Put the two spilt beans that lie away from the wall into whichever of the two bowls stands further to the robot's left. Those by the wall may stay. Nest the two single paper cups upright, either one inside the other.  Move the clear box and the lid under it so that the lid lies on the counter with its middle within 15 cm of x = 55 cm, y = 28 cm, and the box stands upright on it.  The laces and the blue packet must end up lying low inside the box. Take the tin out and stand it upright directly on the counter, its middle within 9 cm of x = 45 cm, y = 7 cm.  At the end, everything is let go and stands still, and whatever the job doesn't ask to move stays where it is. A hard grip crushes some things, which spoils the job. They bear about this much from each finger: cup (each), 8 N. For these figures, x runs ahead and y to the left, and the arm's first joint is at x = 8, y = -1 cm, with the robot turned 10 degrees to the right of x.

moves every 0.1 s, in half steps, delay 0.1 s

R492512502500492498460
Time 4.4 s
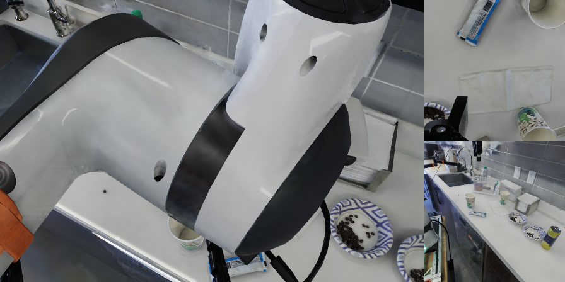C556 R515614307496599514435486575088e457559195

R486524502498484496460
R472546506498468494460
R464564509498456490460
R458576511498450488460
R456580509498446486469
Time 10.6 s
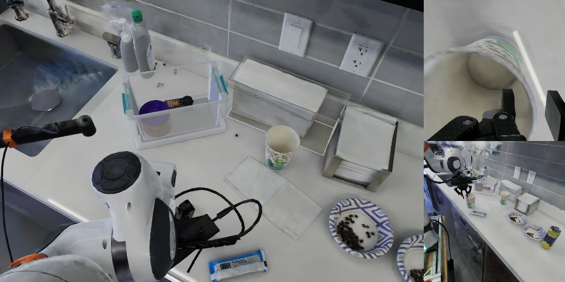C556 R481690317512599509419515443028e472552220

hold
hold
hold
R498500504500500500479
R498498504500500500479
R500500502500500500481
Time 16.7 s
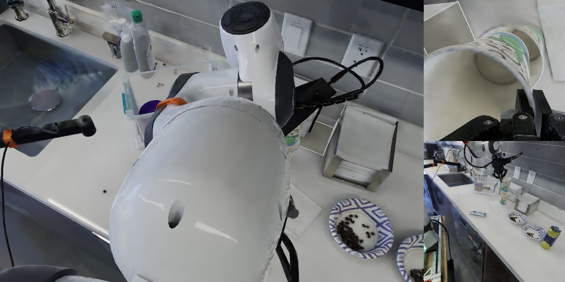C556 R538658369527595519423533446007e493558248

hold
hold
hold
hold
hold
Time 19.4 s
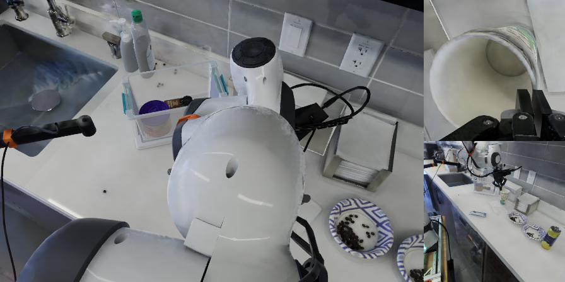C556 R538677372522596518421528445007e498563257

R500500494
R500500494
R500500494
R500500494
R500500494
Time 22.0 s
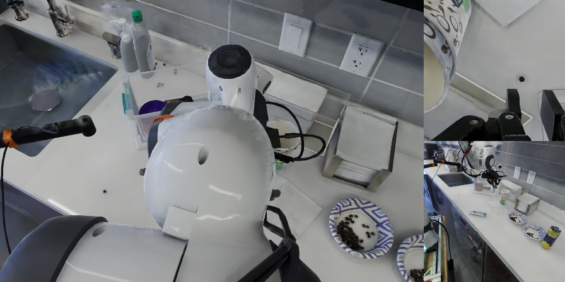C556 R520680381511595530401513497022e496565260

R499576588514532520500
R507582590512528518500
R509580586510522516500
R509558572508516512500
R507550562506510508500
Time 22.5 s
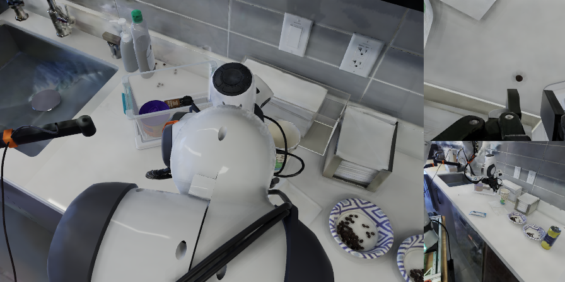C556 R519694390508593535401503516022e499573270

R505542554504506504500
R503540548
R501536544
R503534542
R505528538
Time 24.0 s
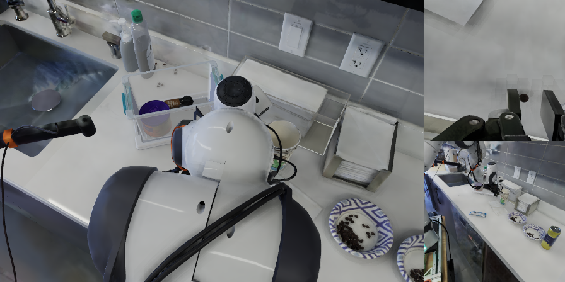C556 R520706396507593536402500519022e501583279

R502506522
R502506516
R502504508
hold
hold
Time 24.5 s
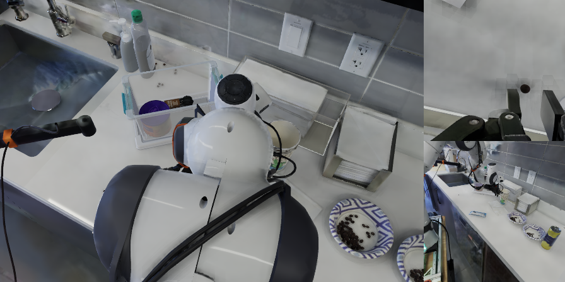C556 R520707400507593537402500519022e501585281

R498496496
R498498494
R498498494
R498498494
R500498494
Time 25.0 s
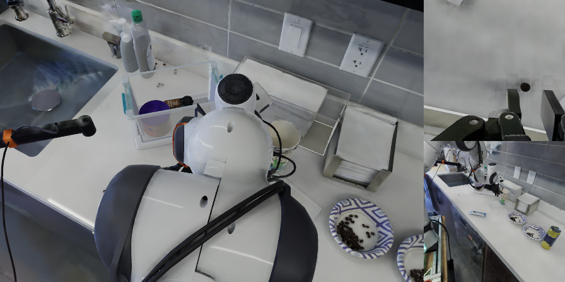C556 R520707400507593537402500519022e501586281

R500498494
R500498494
R500498494
R500498494
R500498494
R500504498
R502510502
R502516504
R502520508
R502526510
R502528514
R502526516
R502520518
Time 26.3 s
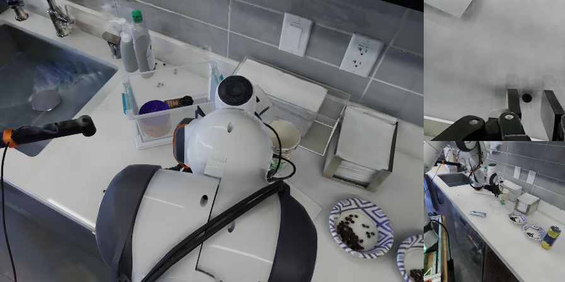C556 R520710399507593535402500520022e501586282

R502514520
R504512520
R504510520
R502510516
R502508512
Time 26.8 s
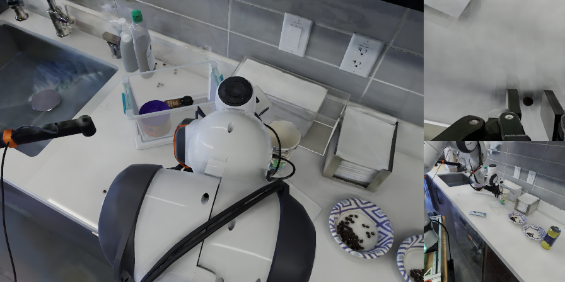C556 R521711400507593536402500520022e501588282

R500506508
R500506502
R500506498
R500506496
R500506496
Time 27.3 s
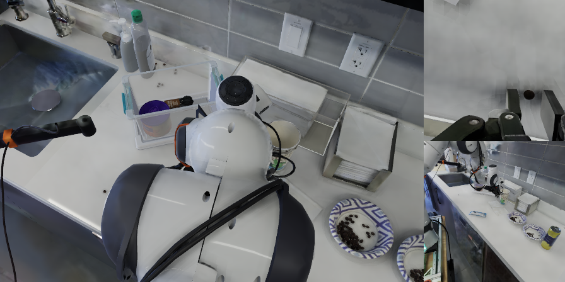C556 R521711402507593537402500519022e502589283

R500506496
R500506496
R500506494
R500506494
R500506494
R500506494500500500479
R500504494500500500479
R500504494498500500481
R500500492498500500490
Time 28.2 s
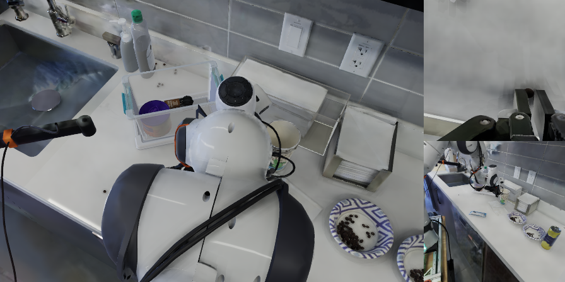C556 R521711402507592537402500519008e501589283

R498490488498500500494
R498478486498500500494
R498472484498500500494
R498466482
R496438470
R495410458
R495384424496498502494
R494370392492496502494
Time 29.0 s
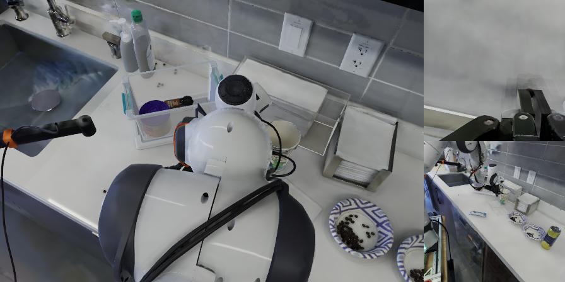C556 R521708402507592538402500519006e501586281

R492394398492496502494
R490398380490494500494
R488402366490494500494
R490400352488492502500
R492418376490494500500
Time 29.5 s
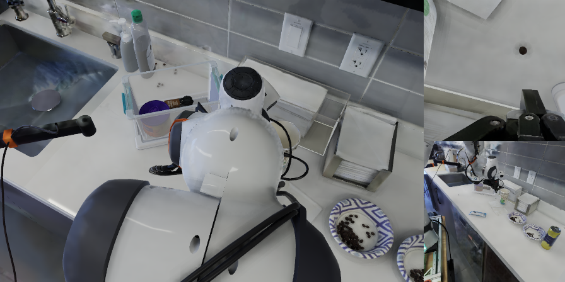C556 R521693388505593536401500516000e500573269

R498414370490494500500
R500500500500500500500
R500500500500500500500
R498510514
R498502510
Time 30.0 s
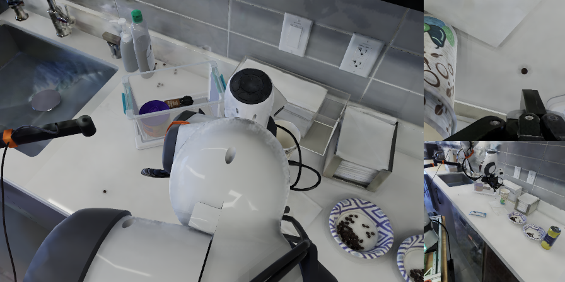C556 R522687378504594533401499514000e499566260

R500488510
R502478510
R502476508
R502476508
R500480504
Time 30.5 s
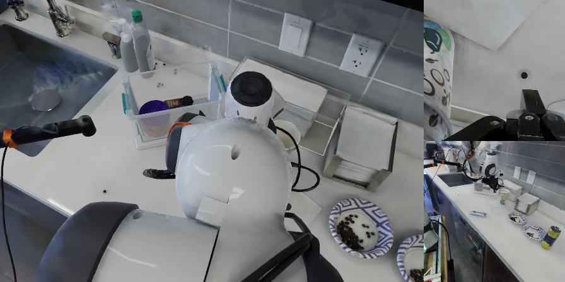C556 R522689379504594533401499513000e500567262

R500486500
R500490494
R500492492
R500494492
R498498490
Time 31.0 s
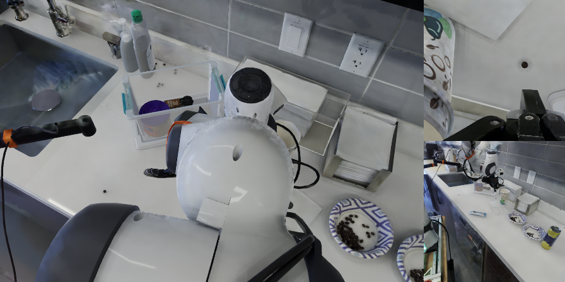C556 R522687381504594535401499514000e500567261

R498500490
R498502490
R498502492
R498502494
R498502496
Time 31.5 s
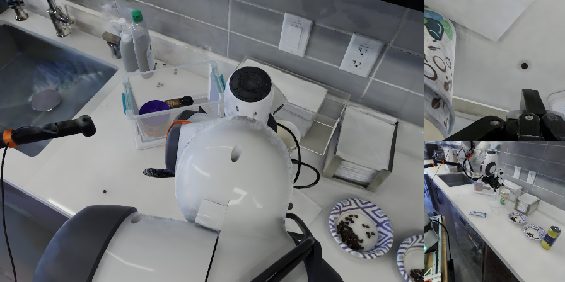C556 R522687380504594534401499514000e500566261

hold
hold
hold
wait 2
R498508508498504500532
R494516514494506500532
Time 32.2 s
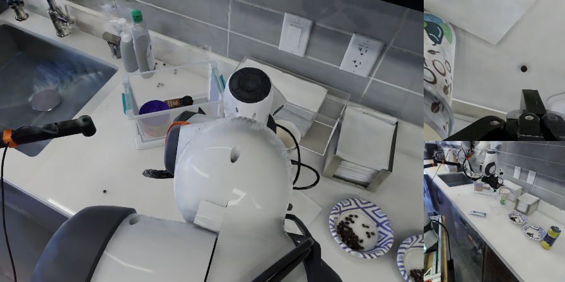C556 R522687379504594534401500514001e500566261

R486540530486514500530
R481560550480520498521
R479576570478522498513
R487584578480522500500
R497586578482520500500
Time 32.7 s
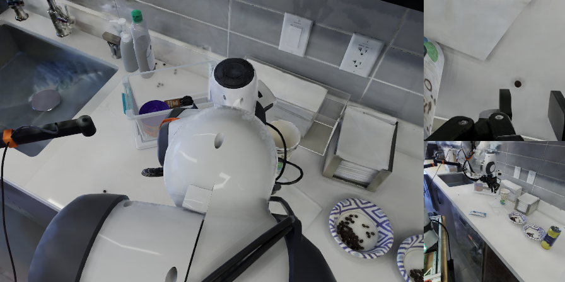C556 R518692381507597523403502524032e498569266

R509568564488514498500
R519560556490510498500
R521552548492508498500
R521548544492506498500
R517542540494504498500
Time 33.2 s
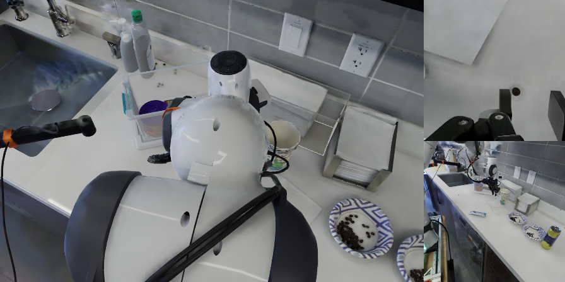C556 R519702387509599515406503533032e498578276

R513542536
R509540532
R508540528
R508538526498502498500
R508538524
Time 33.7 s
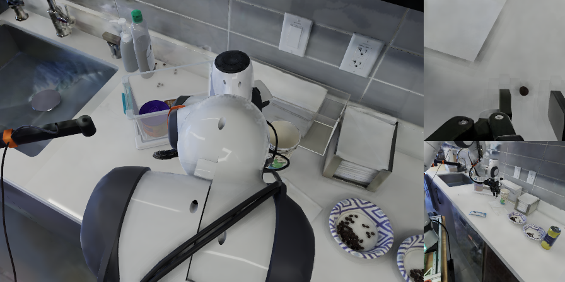C556 R521706390509599513406504534032e499583279

R506536524
R504532522
R504526522
R502522522
R502520520
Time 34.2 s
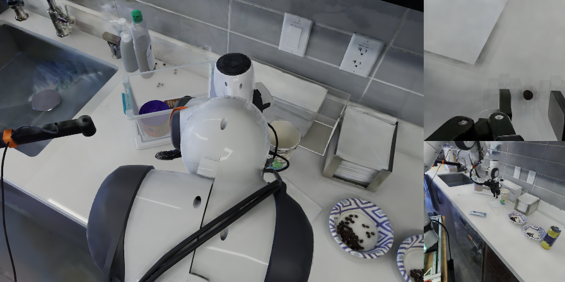C556 R521708390509599512407504535032e500585281

R502520518
R502520518
R502520516
R500514512
R502508508
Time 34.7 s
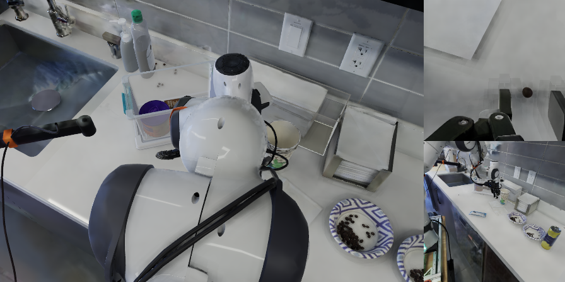C556 R521710392509599512406505535032e499587282

hold
R502496500
R500494496
R500496496
R498498494
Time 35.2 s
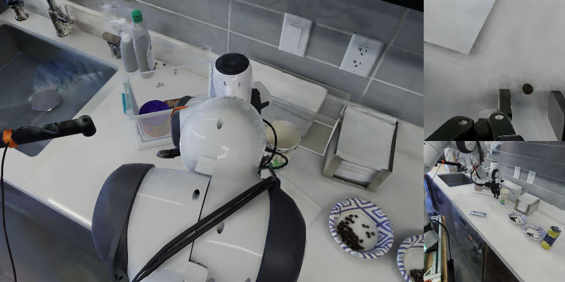C556 R522711393510599512406505535032e499588284

R498498494
R498498494
R498498494
R498498494
R498498494
R498500490
R496504484
R496506480
R496506480
R496506482
R498506486
R498506490
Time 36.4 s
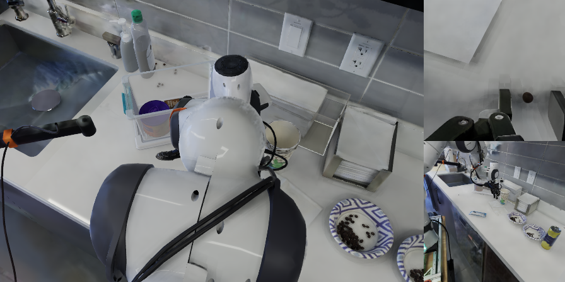C556 R521711392510599511406505535032e499588283

R498506492
R498506492
R498506492
R498506492
R500506494
R500506494
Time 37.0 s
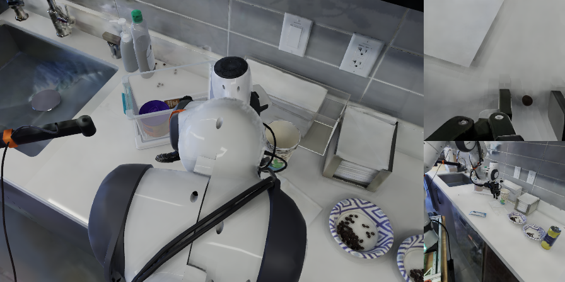C556 R521711391510599512406505535032e499587283

R500506496
R500506496
R500506498
R500506498
R500504498
R500504498
R500504498
R500504498
R500504498
R500504498
R502504498498500500468
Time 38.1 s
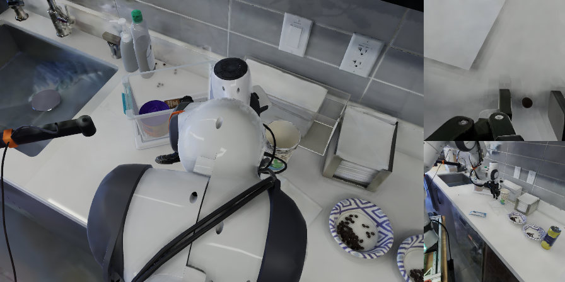C556 R521711391510599513406505535032e499586282

R502504500498500500468
R502506500498500500469
R502500500498500500479
R502500500498500500488
R502498500498500500495
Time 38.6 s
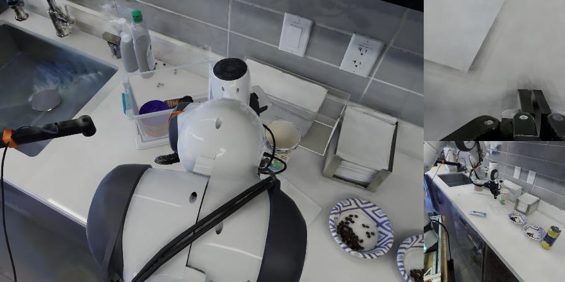C556 R521711391510599513406505535006e499586282

R502486498498500500495
R500472496498500500494
R484458474
R469444455
R465440453
R473430442502498500494
R483426434504496500495
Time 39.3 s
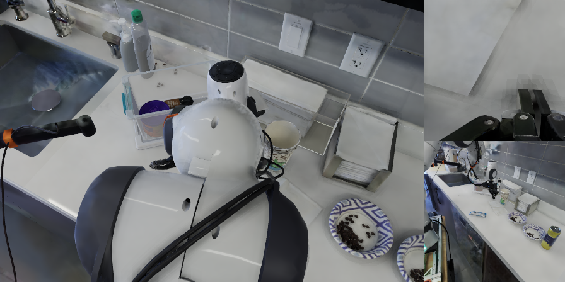C556 R518709384509599510406505535006e498581279

R501428424504492500495
R515430418504488500494
R523430416504484502495
R537436421506484502495
R545440429506484504495
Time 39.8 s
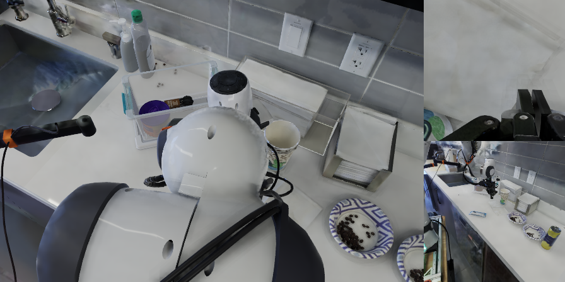C556 R519703368509599509405506530006e497571268

R545446439506486504495
R553450449506486504495
R559454457506484504495
R563458463508484504494
R571460469508482504495
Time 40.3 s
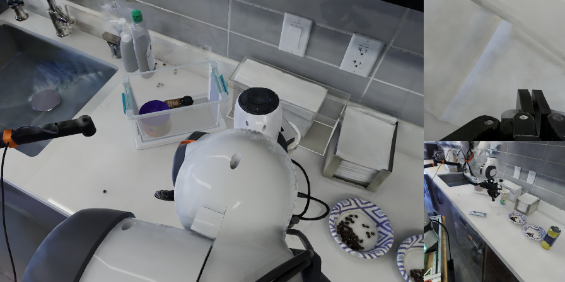C556 R530699354507599508403505523006e499565258

R576464473508482504495
R578464477506482504495
R580466481508482502494
R582466485508482502495
R582468487506482502495
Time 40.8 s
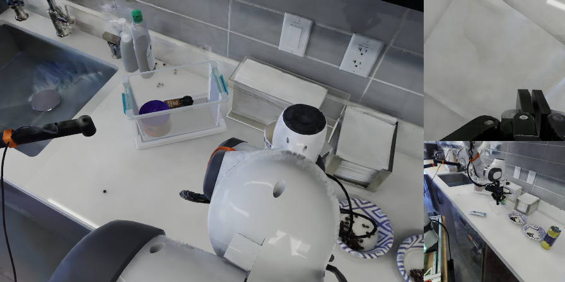C556 R546699343505600508401504515006e503563253

R584468489506484502495
R586470491506484504495
R588470493506484504495
R594472494506484504495
R596474498504484504495
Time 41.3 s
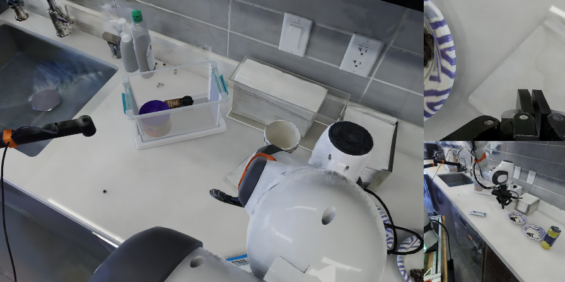C556 R561698334503600508400503506006e507563250

R598476502504484504495
R600480504504482504495
R604484506504480504495
R602486506504480506495
R580486517506484504494
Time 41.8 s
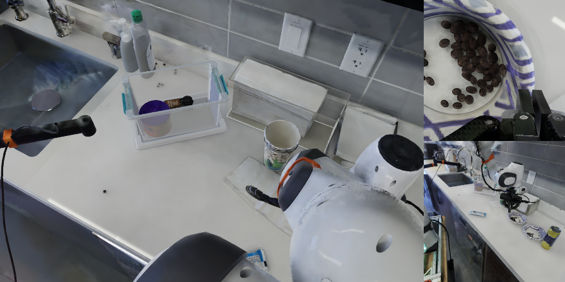C556 R576698326502600507400502497006e513564249

R572492521506490504495
R562496523506494504495
R558498525506494502495
R548492529506496502495
R539496531506496502495
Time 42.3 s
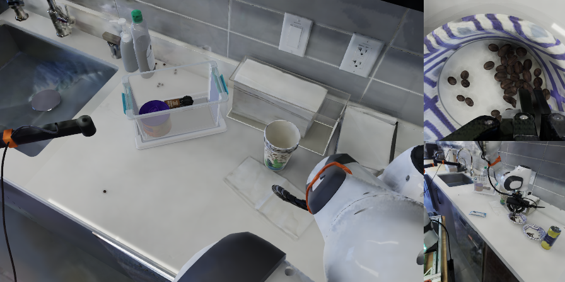C556 R585701323500600506400501493006e518567249

R531498536506496502495
R529500536508496502495
R529502536508496500495
R531502536508496500495
R531500538508498498495
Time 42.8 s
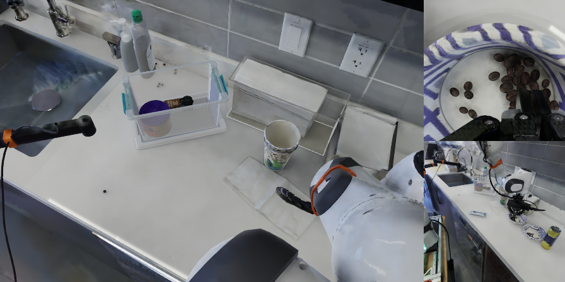C556 R586704322499600506400499493006e520569250

R533500537508498498495
R533496537510498498495
R533490537510498498495
R533486537510498498495
R533482537508496498495
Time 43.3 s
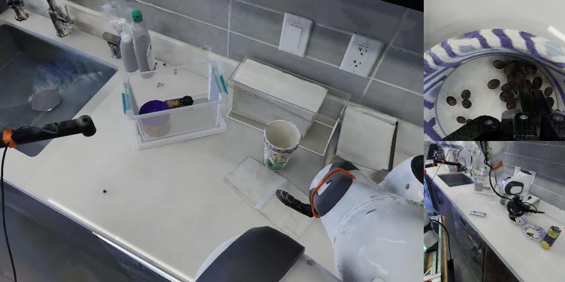C556 R586707322498600506400499493006e522571251

R533480539508496498495
R531480540508496498495
R527482534508498498495
R516488524
R508494514
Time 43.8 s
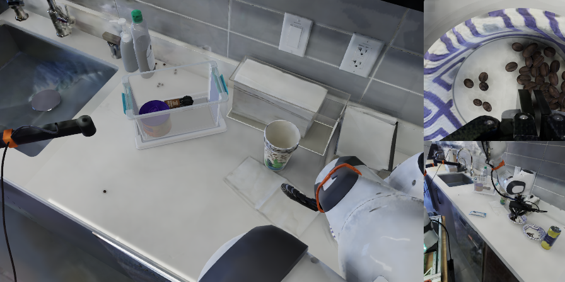C556 R590705325499600509400500492006e522571252

R500498506
hold
R494500498
R494500498
R496498498
R496498498
R498498496
R498498496
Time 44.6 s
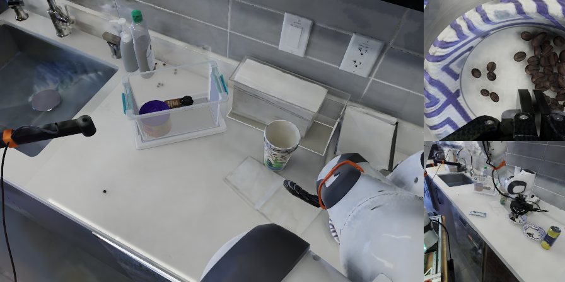C556 R591705327500600510400500492006e523572252

R498498496
R498498496
R498498496498500500528
R498498496500500500528
R498474498500500500527
R496450498500500500518
R482442498500500500510
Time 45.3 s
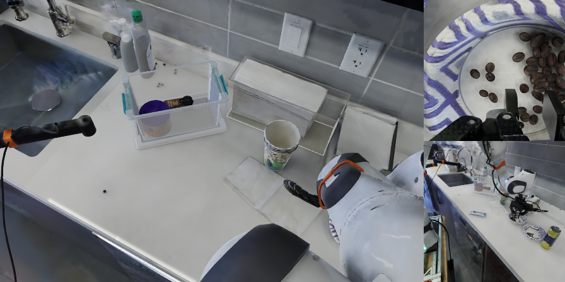C556 R590704327499600510400500492028e522572252

R468440501
R438456501502498500500
R412474499504496500500
R396486498506494502500
R392492496508494500500
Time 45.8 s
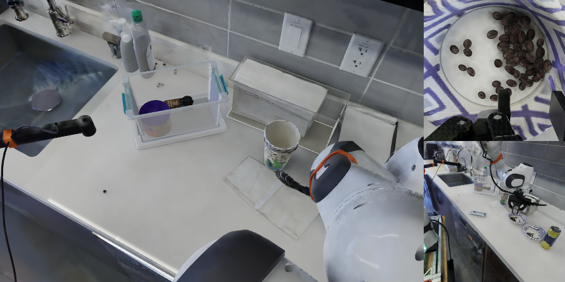C556 R583697329498599510401499489034e517567249

R396492496508494498500
R400492494508494496500
R402492494510492496500
R402492496510494496500
R404490494510492496500
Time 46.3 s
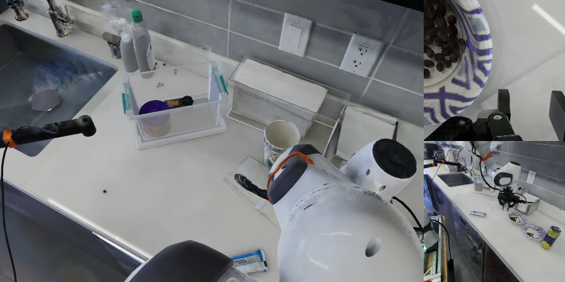C556 R563697330495599514401497486034e509562247

R404490494508492496500
R404490496508492496500
R408490496510494494500
R408492498510494494500
R408492496510492494500
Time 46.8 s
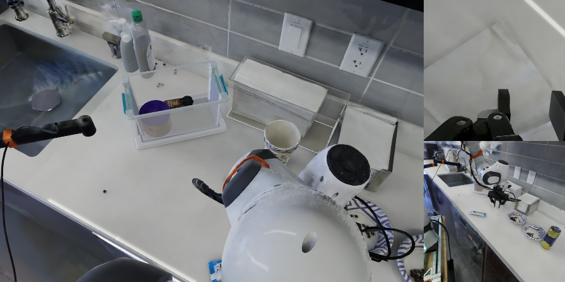C556 R545698332493598518402496481034e502559245

R410492495510492496500
R410492497510492496500
R412492497510492494500
R414492499508492494500
R414492499508494494500
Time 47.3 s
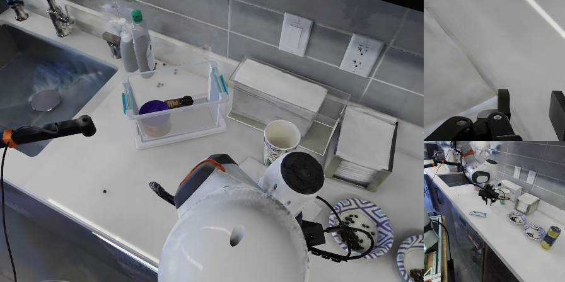C556 R526698333491597522403496477034e495557243

R414494501508494494500
R414494501508494494500
R414496501508496494500
R412496503508496494500
R414496503508498494500
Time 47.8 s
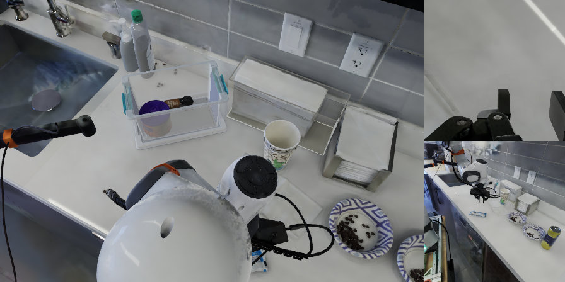C556 R508699334489596524404496472034e490556243

R412496505508500494500
R412496507508500496500
R414496507506502496500
R414498509506502496500
R412500511508500496500
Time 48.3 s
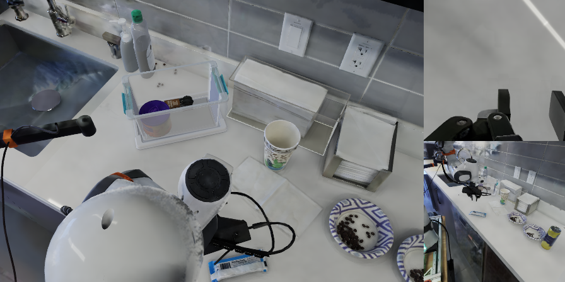C556 R489700336489596526405497469034e485556244

R412502513508500496500
R410506513508498496500
R408510516506498498500
R410512515506498498500
R410514517508500500500
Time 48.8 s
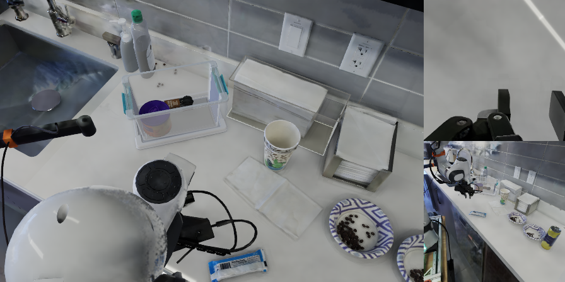C556 R472701337489595528406499467034e482556245

R408514520508498500500
R406514522508498502500
R404514528508498502500
R405514538508498502500
R405514544508498502500
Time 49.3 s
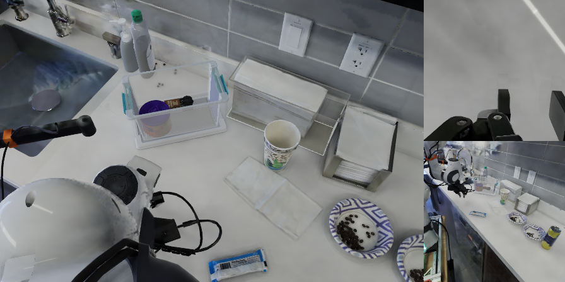C556 R454703338489595530406500465034e477558250

R409518552506500502500
R417522557
R441520551
R455522555
R465520553
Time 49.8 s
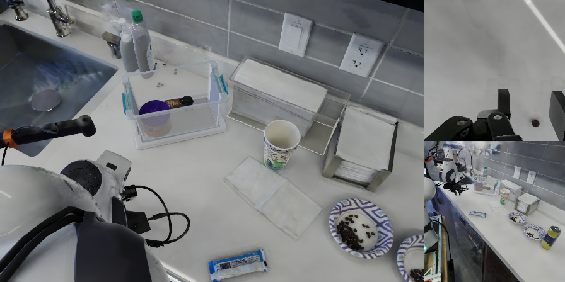C556 R439705344488594531407500464034e469561255

R471518552
R471518546
R475516538
R479514532
R480514528
